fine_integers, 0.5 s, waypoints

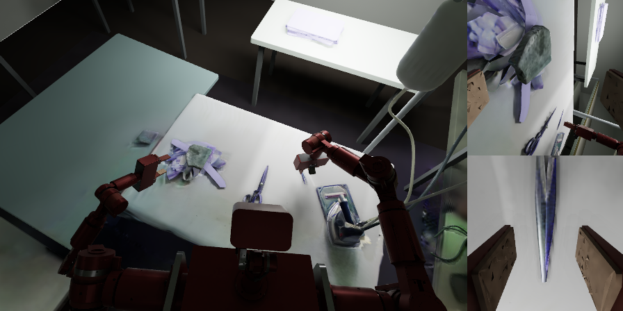R 568 -282 50, 0 0 -100, -27 96 0, 38. L 482 362 169, 70 -49 -52, 42 -30 85, 74. Camera -9 51 1142, 50 2 -87, 7 -100 2
56841,-28166,4970,4264,-31123,47,3785,48213,36209,16899,19311,10006,5711,7400

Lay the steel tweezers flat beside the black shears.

57266,-28435,1125,4182,-31134,8,3780,48254,35935,16769,19357,10077,5492,7385
